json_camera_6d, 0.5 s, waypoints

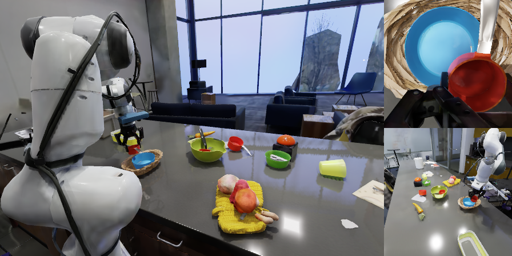R -296 104 942, 18 96 20, -74 27 -61, 63. Camera 504, -6 -94 -33
{"arm": {"position": [-0.296, 0.104, 0.942], "rotation": [0.644, 0.037, -0.764, -0.743, 0.266, -0.613], "gripper": 0.063}}

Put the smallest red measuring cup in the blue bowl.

{"arm": {"position": [-0.252, 0.139, 0.955], "rotation": [0.643, -0.015, -0.766, -0.737, 0.258, -0.624], "gripper": 0.023}}
